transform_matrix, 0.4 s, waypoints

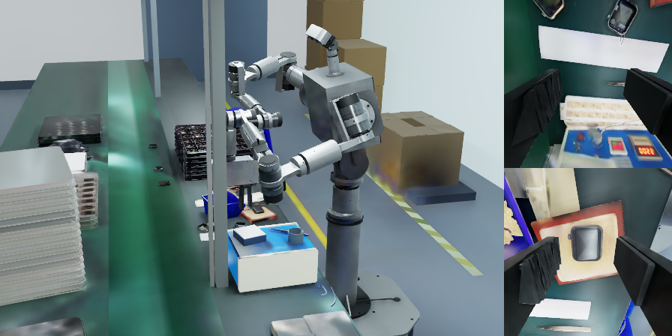R 386 75 55, -1 -1 -100, -100 -8 1, 52. L 516 248 119, 0 0 -100, -100 -9 0, 63. Base. Head 0 55. Camera 828 2116 931, -19 -92 -34, -98 20 0
right matrix: 0.084 -0.996 -0.010 0.386 -0.996 -0.084 -0.007 0.075 0.006 0.010 -1.000 0.055; gripper: 0.052
left matrix: 0.086 -0.996 -0.004 0.516 -0.996 -0.086 -0.004 0.248 0.003 0.004 -1.000 0.119; gripper: 0.063
base: 0.000 0.000 0.000
head: -0.001 0.961

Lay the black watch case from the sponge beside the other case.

right matrix: -0.114 -0.963 -0.243 0.442 -0.972 0.057 0.229 0.053 -0.207 0.263 -0.942 0.125; gripper: 0.053
left matrix: 0.096 -0.995 -0.001 0.499 -0.995 -0.096 -0.002 0.225 0.002 0.001 -1.000 0.117; gripper: 0.062
base: 0.000 0.000 0.001
